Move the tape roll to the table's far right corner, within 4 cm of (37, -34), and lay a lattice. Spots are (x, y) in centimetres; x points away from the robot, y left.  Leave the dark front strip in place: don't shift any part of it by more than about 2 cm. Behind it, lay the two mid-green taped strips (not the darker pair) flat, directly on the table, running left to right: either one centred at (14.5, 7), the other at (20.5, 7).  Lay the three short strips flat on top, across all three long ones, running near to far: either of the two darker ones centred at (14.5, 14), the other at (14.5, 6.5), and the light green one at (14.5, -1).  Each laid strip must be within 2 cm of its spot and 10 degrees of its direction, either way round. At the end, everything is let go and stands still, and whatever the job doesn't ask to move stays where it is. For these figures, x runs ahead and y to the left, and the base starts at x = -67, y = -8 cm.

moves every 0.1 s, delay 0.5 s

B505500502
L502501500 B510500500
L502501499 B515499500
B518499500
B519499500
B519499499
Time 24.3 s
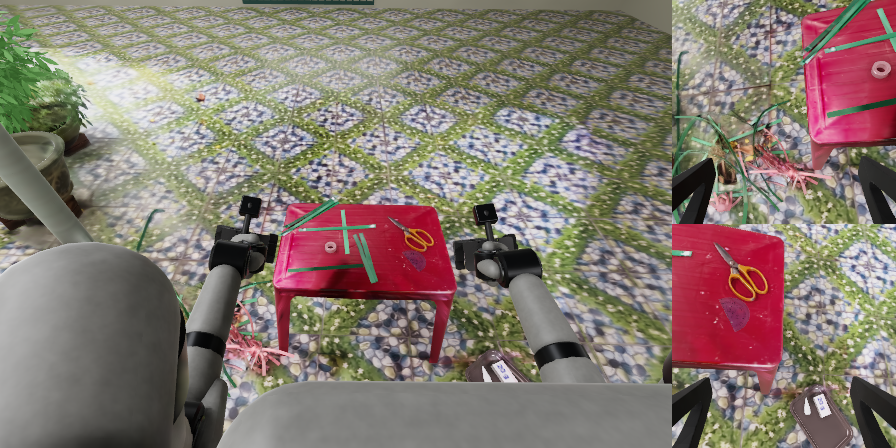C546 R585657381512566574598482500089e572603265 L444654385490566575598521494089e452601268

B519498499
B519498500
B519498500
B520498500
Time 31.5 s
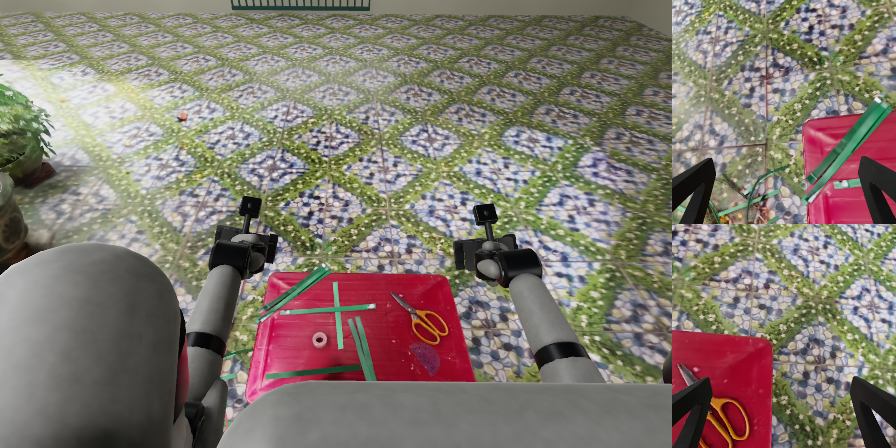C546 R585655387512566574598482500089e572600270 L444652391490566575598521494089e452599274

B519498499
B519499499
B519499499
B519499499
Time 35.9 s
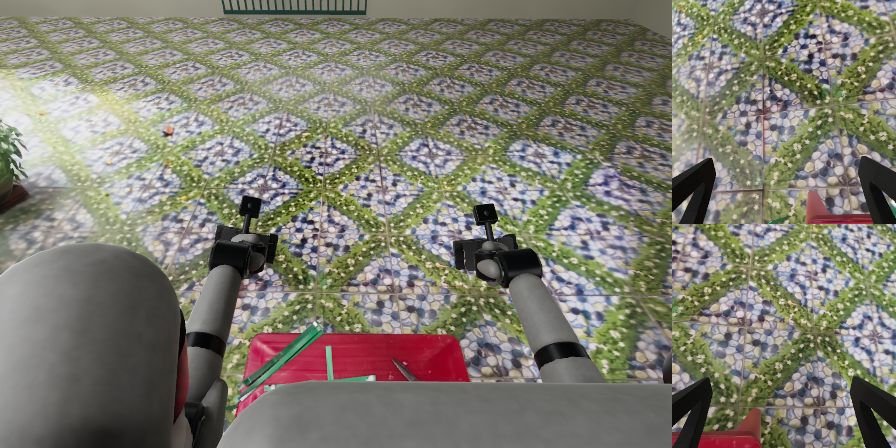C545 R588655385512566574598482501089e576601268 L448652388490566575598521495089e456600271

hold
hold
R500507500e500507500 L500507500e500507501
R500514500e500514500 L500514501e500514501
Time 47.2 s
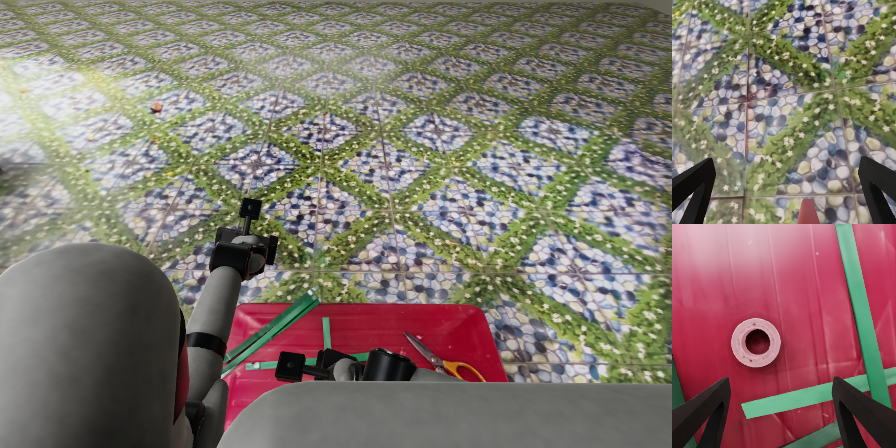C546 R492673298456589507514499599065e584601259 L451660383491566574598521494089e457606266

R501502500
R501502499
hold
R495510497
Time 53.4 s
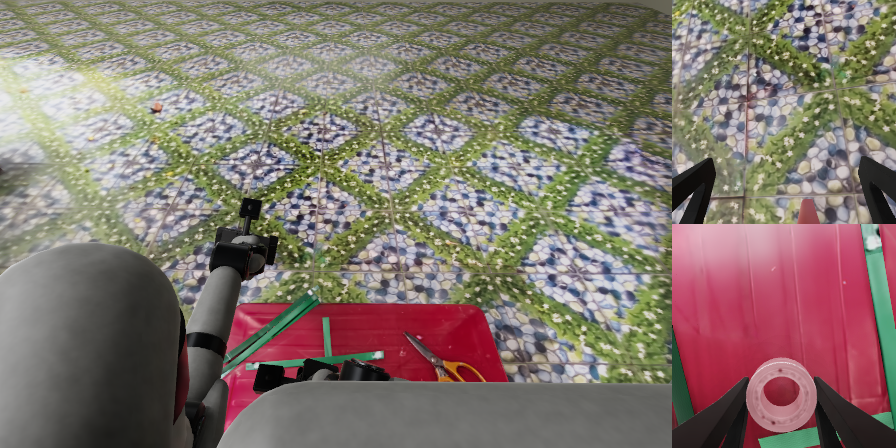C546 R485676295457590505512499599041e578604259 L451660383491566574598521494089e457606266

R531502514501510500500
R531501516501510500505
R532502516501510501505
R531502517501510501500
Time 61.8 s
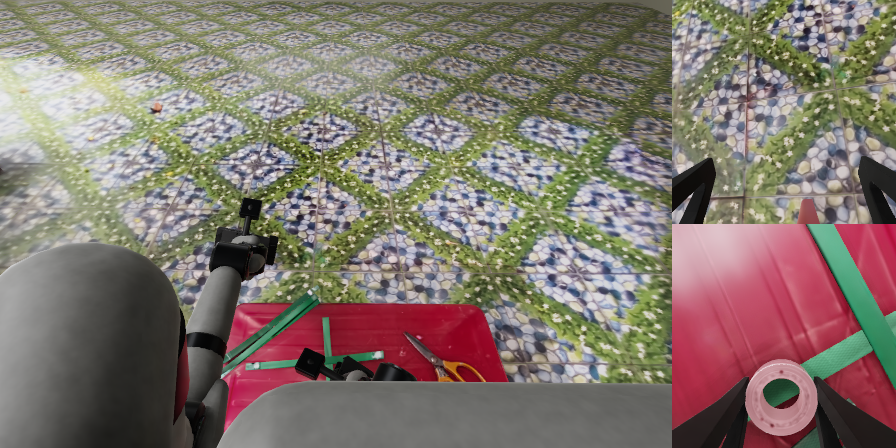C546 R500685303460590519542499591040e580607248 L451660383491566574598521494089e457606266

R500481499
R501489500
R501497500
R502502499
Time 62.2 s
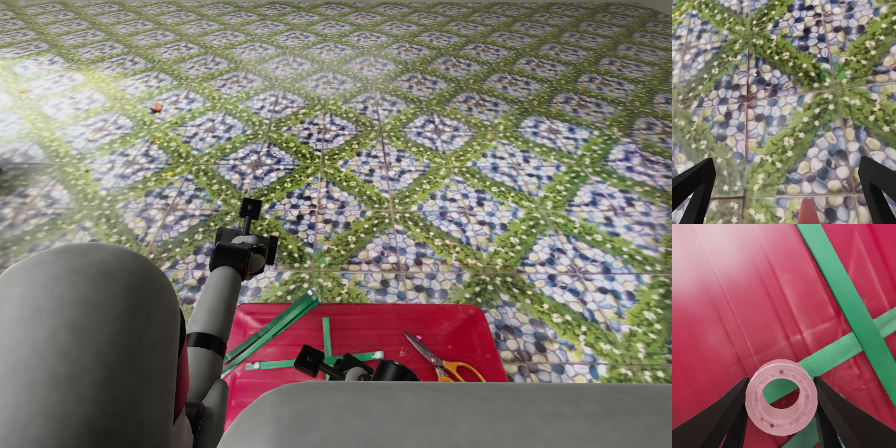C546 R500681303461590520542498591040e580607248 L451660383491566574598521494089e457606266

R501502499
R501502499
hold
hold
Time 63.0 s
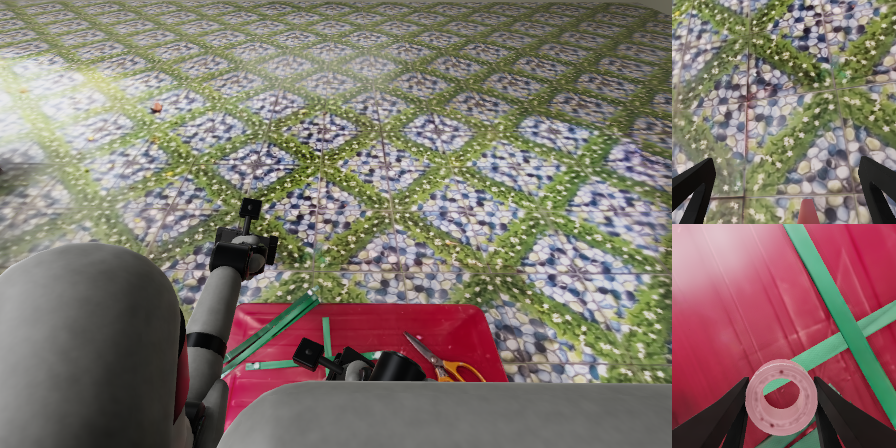C546 R500676303460590520542499591040e583606248 L451660383491566574598521494089e457606266

R535501519500509500500
R521502511500506500500
R518501507500505501500
R523501510500507501500
R534501518501509500500
R521501511501505500500
R518501509501505501500
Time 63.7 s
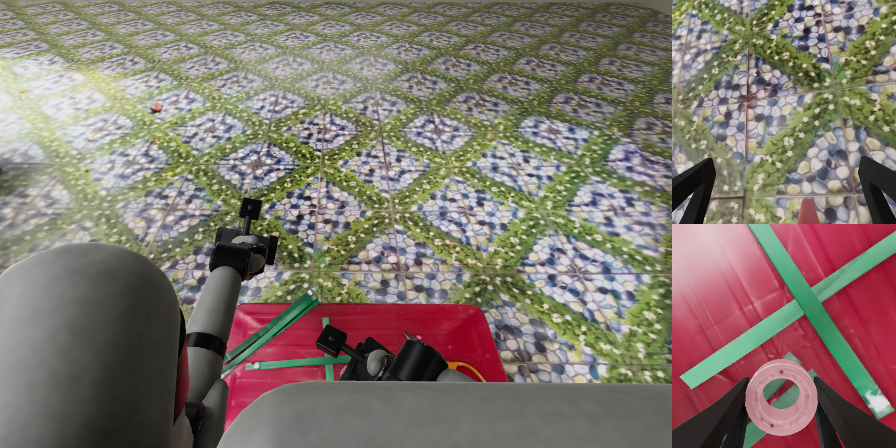C546 R512676309464590523550498586040e587604246 L451660383491566574598521494089e457606266

R523501511500507502500
R533501518501509500500
R520501511501505500500
R516501509500505501500
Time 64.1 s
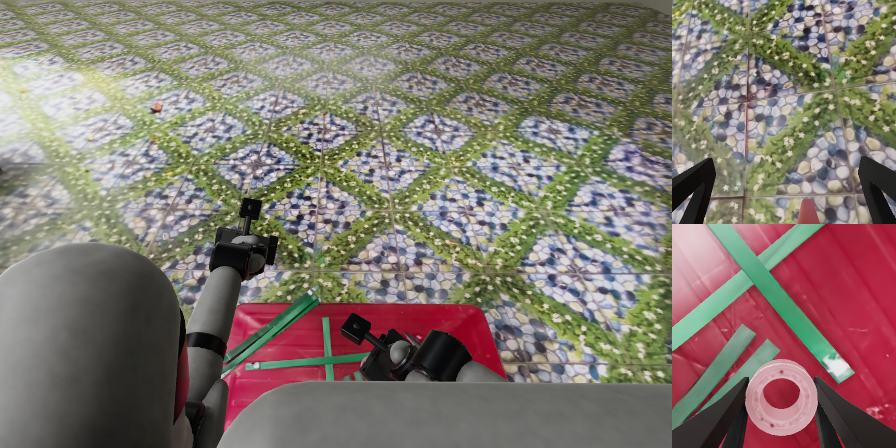C546 R522675314466590526559498581040e591603244 L451660383491566574598521494089e457606266

R522501511500507502500
R533501517501508501500
R519500510501504501500
R516501508500505501500
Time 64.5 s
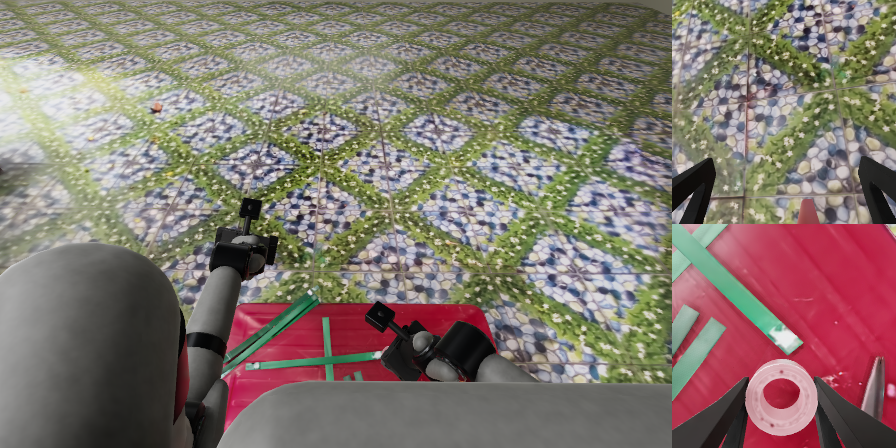C546 R533675319470590530566497575040e593603242 L451660383491566574598521494089e457606266

R521501511500507502500
R533501518500509501500
R519502510500505501500
R518503509500505501500
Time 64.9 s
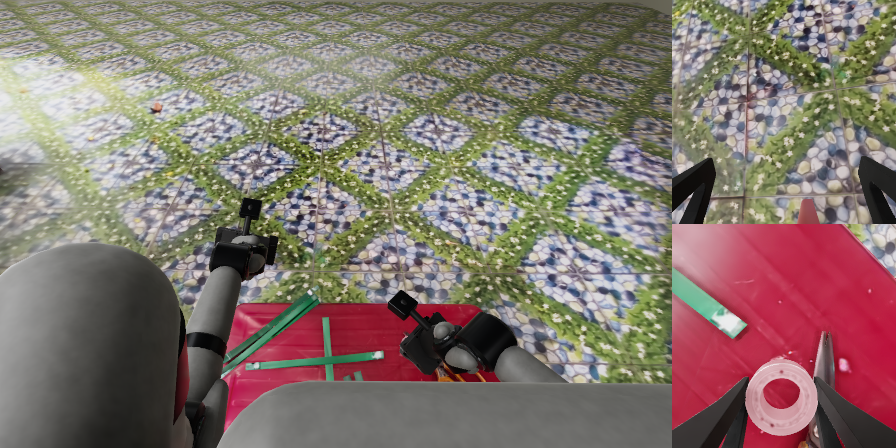C546 R544675324472590533573497568040e595602241 L451660383491566574598521494089e457606266

R524503512500506501500
R535504517500509500500
R519503510500505501500
R518502511500505501500
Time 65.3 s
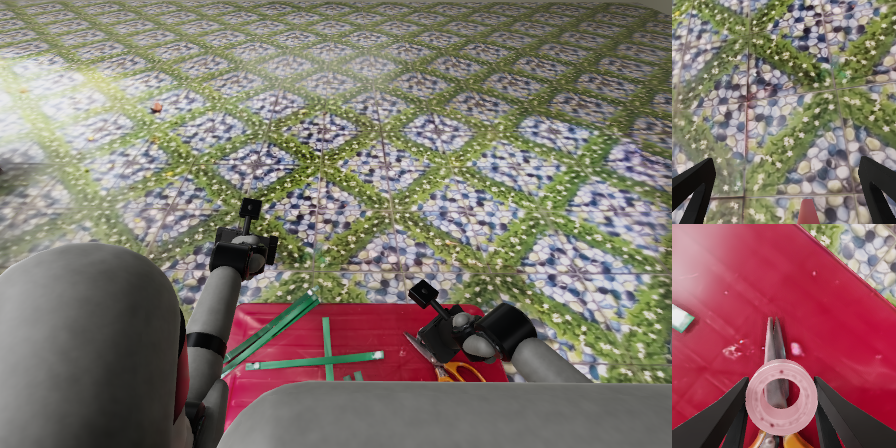C546 R554674329475590536579498561040e596602240 L451660383491566574598521494089e457606266

R523502514501507502500
R535501519501509500500
R519501513501505501500
R515510511500504501500
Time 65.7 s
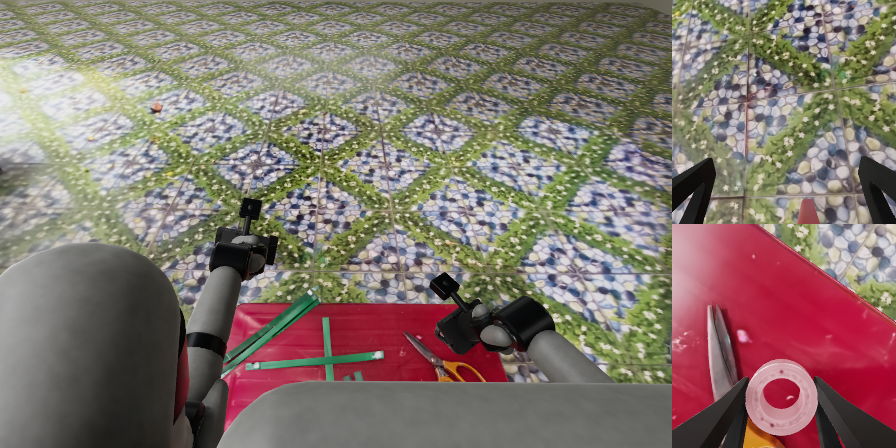C546 R565675333479590537585498553040e596602240 L451660383491566574598521494089e457606266

R520519513500506502500
R518517510500505501500
R507515507
R497521505
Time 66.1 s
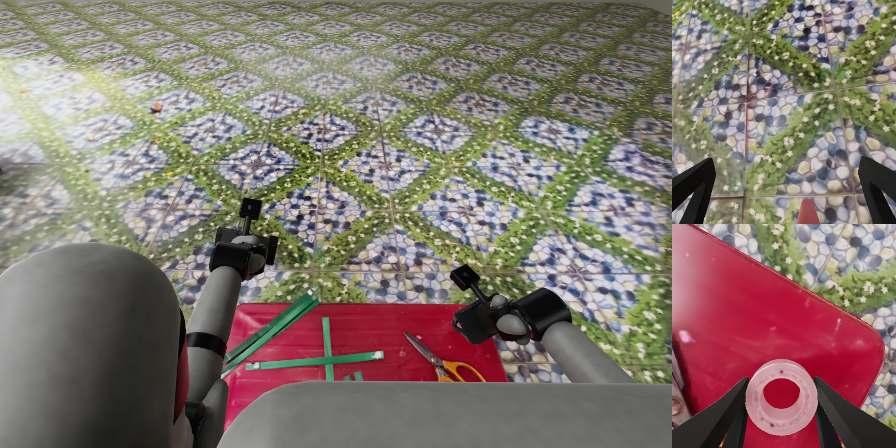C546 R575675338482590540589498545041e596602242 L451660383491566574598521494089e457606266

R498519500
R498508499
R498502501501500501526
R498501502501500500526
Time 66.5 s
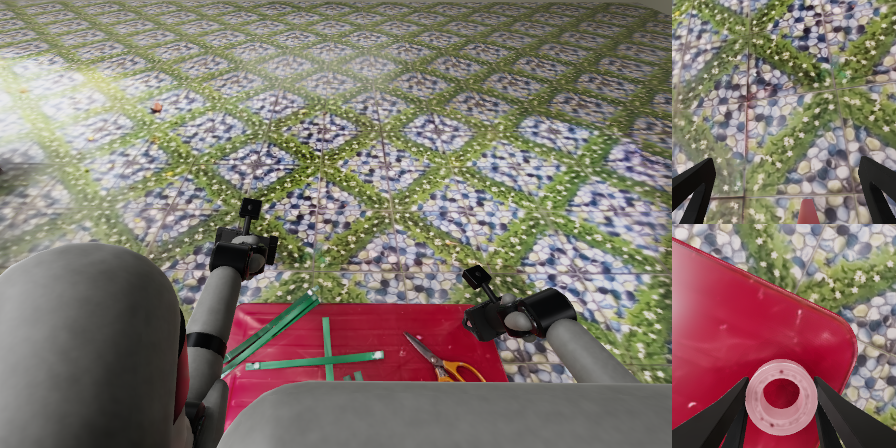C546 R581680341483590541592499540041e595603245 L451660383491566574598521494089e457606266

R497501502501500501517
R499501502
R499502501
hold
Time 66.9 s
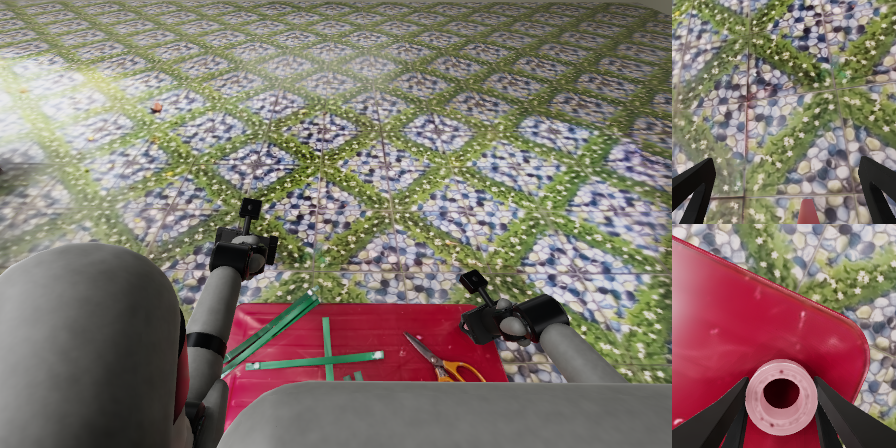C546 R581685340483590540592499540049e593603246 L451660383491566574598521494089e457606266

hold
R505483496
R510465490
R523462490
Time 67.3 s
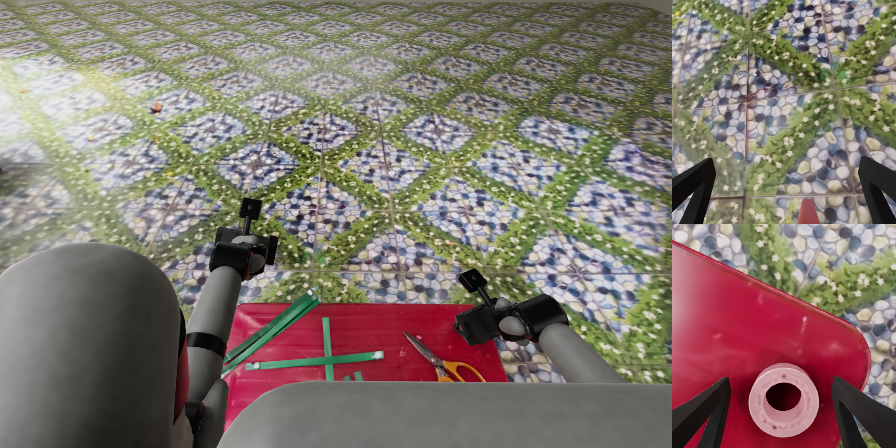C546 R581685341483590541592500540065e593603245 L451660383491566574598521494089e457606266

R532470490
R538477490
R537478491
R522489494
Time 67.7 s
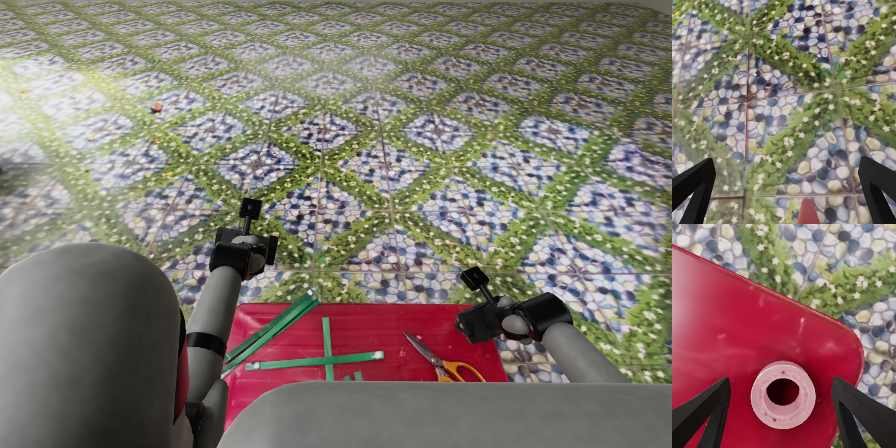C546 R582677340482589542592500540065e596602243 L451660383491566574598521494089e457606266

R506499495
R494506494
R497504495
R498503496
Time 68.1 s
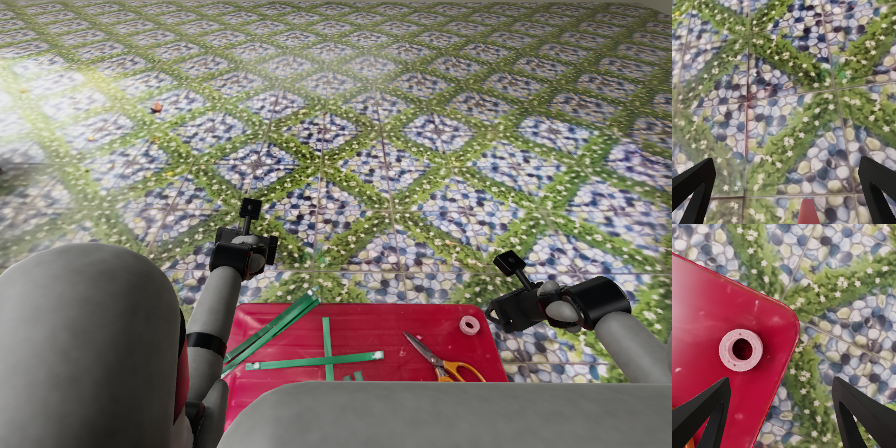C546 R597664339482589542592499540065e603597239 L451660383491566574598521494089e457606266

R498503497
R499502498
R499502499
R499502499
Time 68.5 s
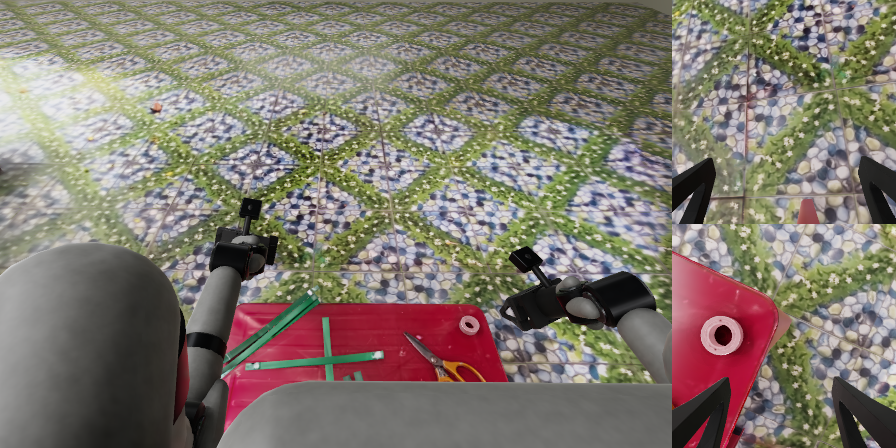C546 R599663338483589542592498540065e606595238 L451660383491566574598521494089e457606266

hold
hold
L505503493498508500460
L511505487496515500460
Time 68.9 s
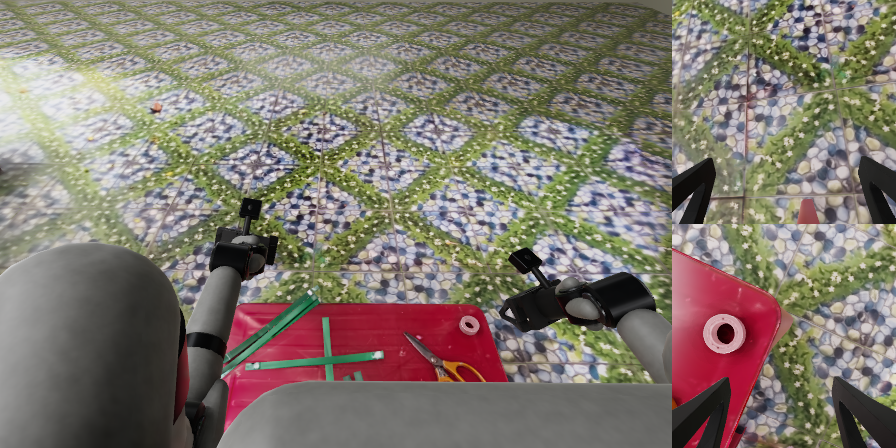C546 R598663338483589541592499540065e606595238 L451660383491566574598521494089e457605266

L512506482494518501460
L511508480493518502472
L513508481494519502488
L512507482494519502500
L512507481494519502500
L513505483495519503500
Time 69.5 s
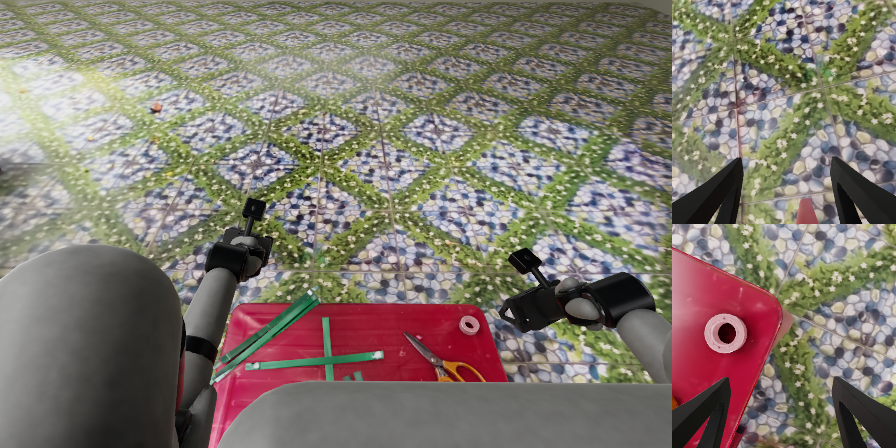C546 R598663338483589541592499540065e606595238 L454660380502569573595521477039e452604264

L512504483496519503500
L511503484496519503500
L511502485496519504500
L512502485496519505500
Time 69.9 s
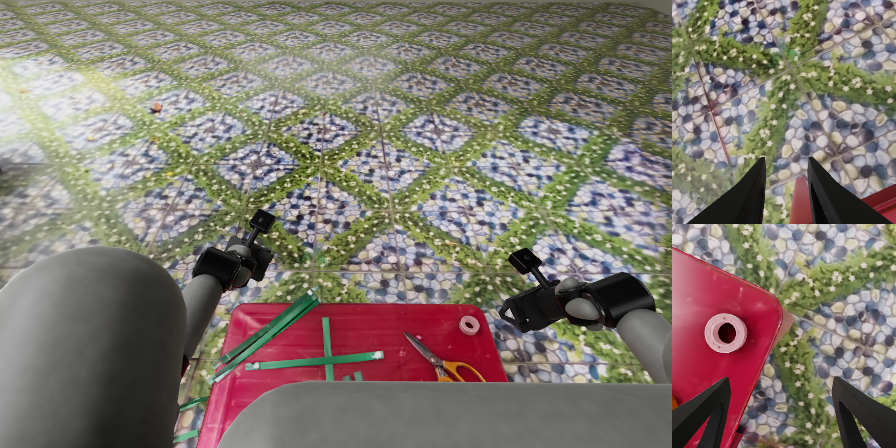C546 R598663338483589541592499540065e606595238 L460663372519576562586518452026e442600261

L512502485496519504500
L511502485496519504500
L510503485497518505500
L510504484497518505500
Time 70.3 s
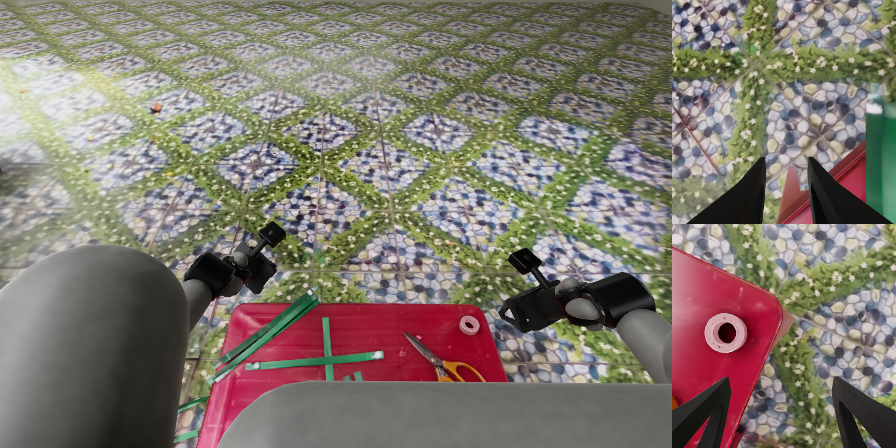C546 R598663338483589541592499540065e606595238 L465665365531581550569517430026e435595260

L511505483496519505500
L511504484497519506500
L509504485497518506500
L509505483497518506500
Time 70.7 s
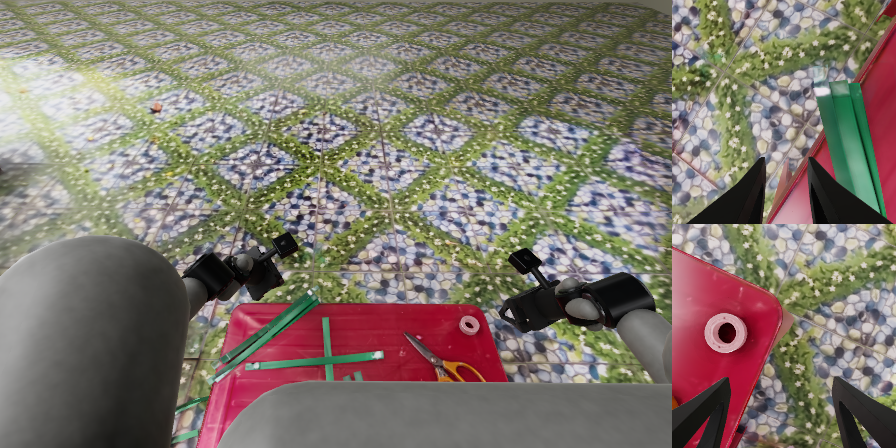C546 R598663338483589541592499540065e606595238 L471666359538585537548516414026e431590262

L509505483498518506500
L509505483498518506500
L509505484498518507500
L509505484498518507500
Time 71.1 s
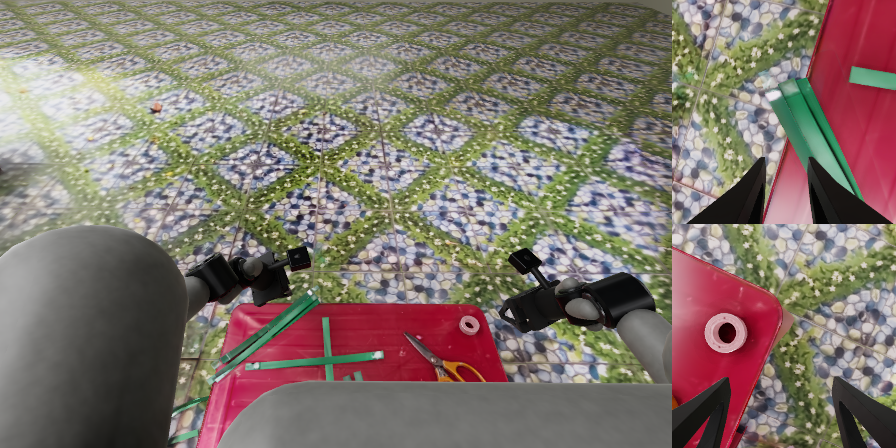C546 R598663338483589541592499540065e606595238 L477667352541588523522515404026e429586264

L510505484499519506500
L510505484499519506500
L510505483499518506500
L512504484500518506500
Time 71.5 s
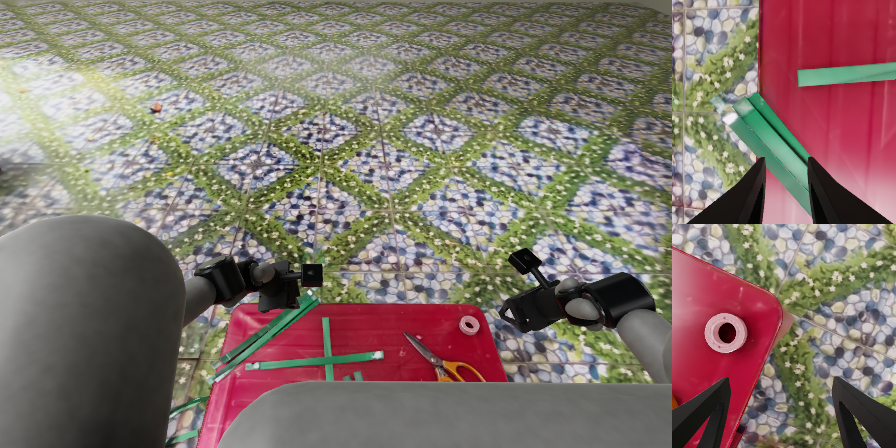C546 R598663338483589541592499540065e606595238 L482669345538592510496513401026e428583267

L513504485501518506500
L513504484501518506500
L513504484501519506500
L513504484501519506500
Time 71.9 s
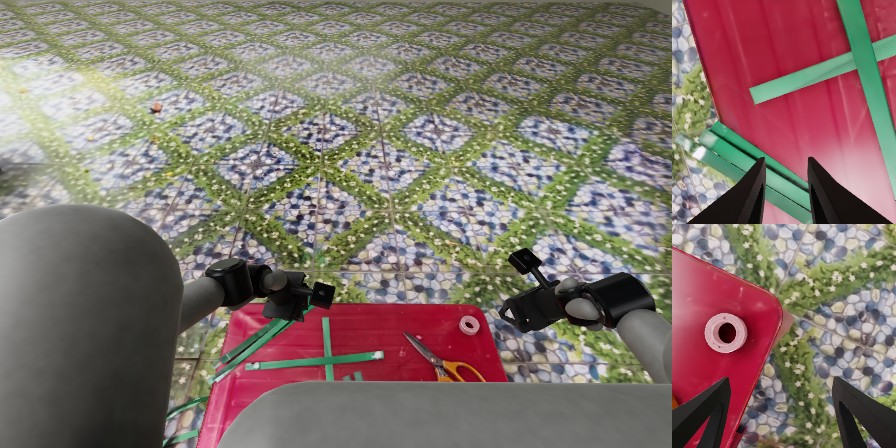C546 R598663338483589541592499540065e606595238 L486671338531595500469510406026e429581269

L515503485502518506500
L514504485502518506500
L514503485502519505500
L515503486503519505500
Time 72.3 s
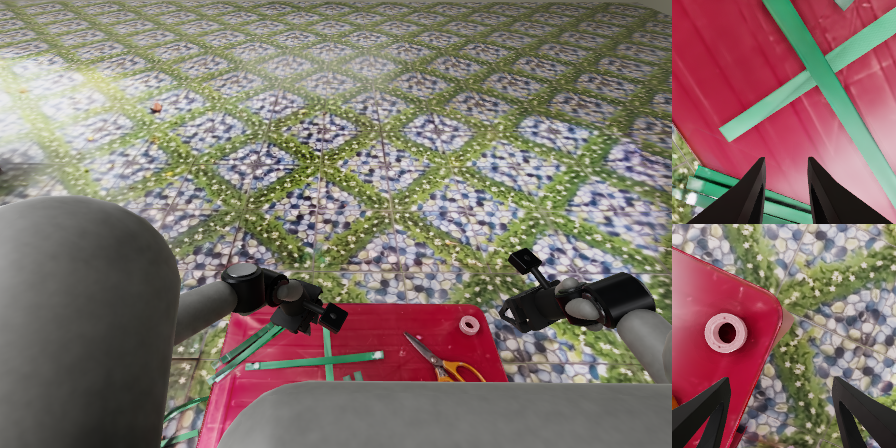C546 R598663338483589541592499540065e606595238 L491673331522597494445508417026e430581271

L513504485504518505500
L514504484503518505500
L515504484504518505500
L516504485505518504500
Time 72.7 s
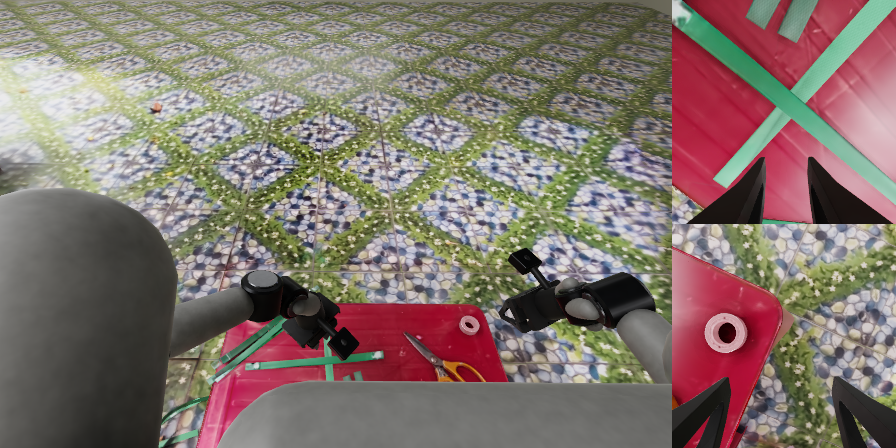C546 R598663338483589541592499540065e606595238 L496675324513599493425505434026e432581273

L510502490502511502500
L508504493501506501500
L506506495502505502500
L508508491501505501500
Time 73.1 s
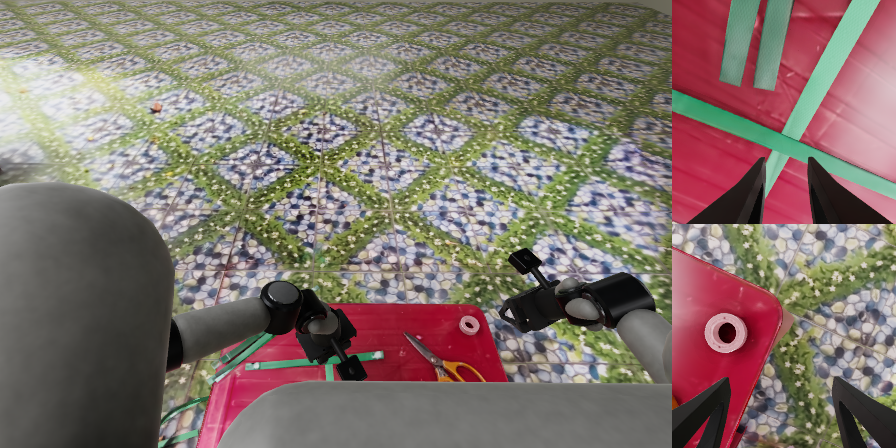C546 R598663338483589541592499540065e606595238 L502677317504600496410501456026e434581274

L506509490500504501500
L504508493501503501500
L505507492500503501500
L505506492
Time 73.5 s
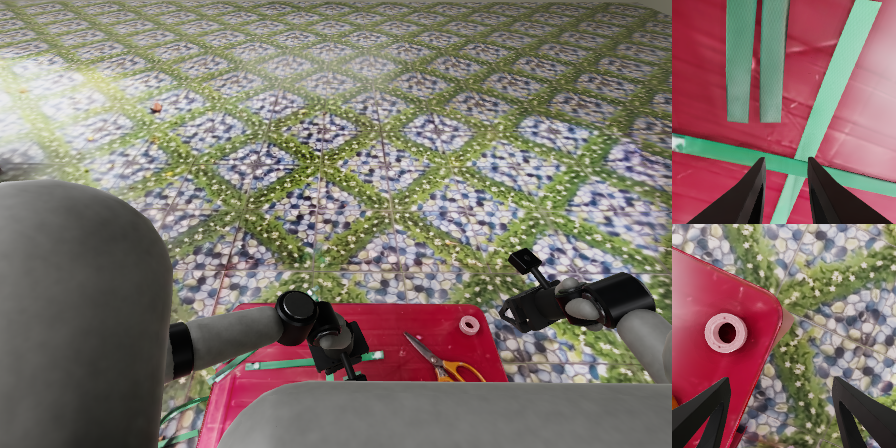C546 R598663338483589541592499540065e606595238 L506678314502600499406501467026e436583274

L504506493500503501500
L504507492501503501500
L502506493
L501504496
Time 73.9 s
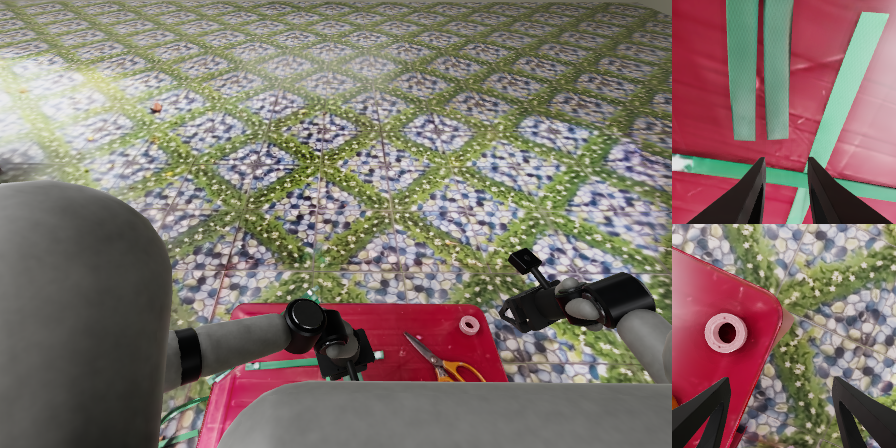C546 R598663338483589541592499540065e606595238 L508680311500600500404500471026e437584274

L500503499
L500503499
L500502499
L500502499
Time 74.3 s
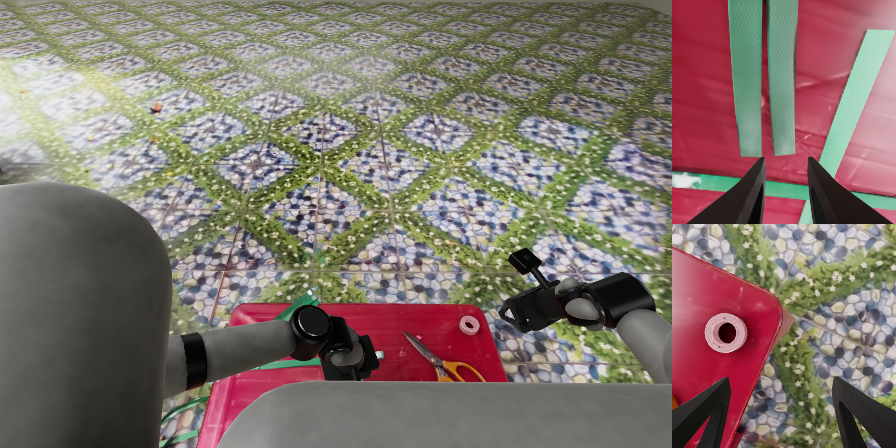C546 R598663338483589541592499540065e606595238 L509681309500600501403500475026e438585274

L500502499
L500502499
L500502499
L500502499
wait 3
L500505499
L500508499
L500509498
L502506500
L502504501
L501505502
L501505502
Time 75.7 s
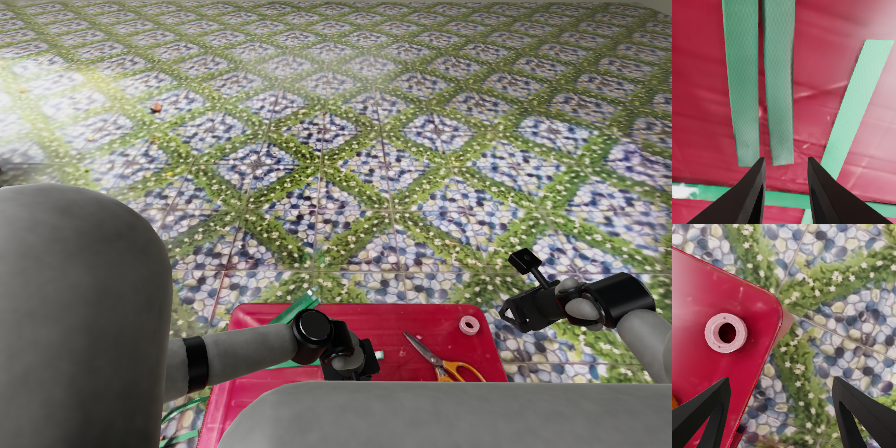C546 R598663338483589541592499540065e606595238 L508683308498600501403498475026e439586274

L501504501
L502503502
L502503502
L502502502
